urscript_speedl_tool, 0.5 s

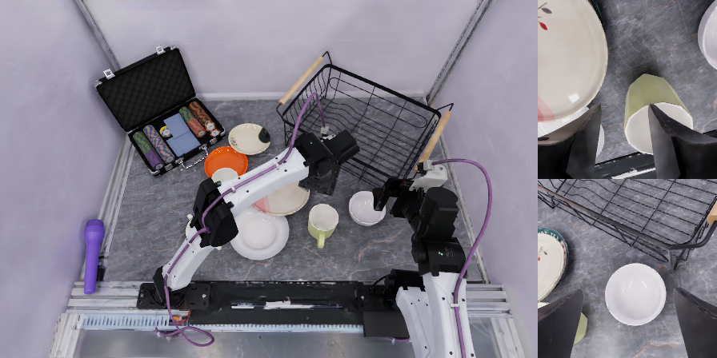R 298 764 386, -8 41 91, 97 23 -2, 85. L 111 814 421, 14 93 33, 93 -2 -36, 41. Camera 969, -3 87 49, 100 3 0

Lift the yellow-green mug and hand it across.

speedl(in_tool([0.000, 0.000, 0.000, 0.00, 0.00, 0.00]), a=5) # right
rq_move(0) # right
speedl(in_tool([-0.116, 0.006, -0.004, 0.07, -0.28, -0.31]), a=5) # left
rq_move(135) # left
